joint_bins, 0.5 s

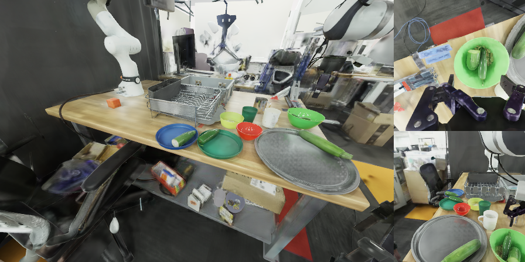R joints -16 32 -14 -103 12 134 -59, 573 -313 156, -1 1 -100, -37 93 1, 88. Camera 263 485 359, 74 -39 -54, -45 -89 2

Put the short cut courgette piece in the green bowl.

128 129 128 129 128 128 128 254
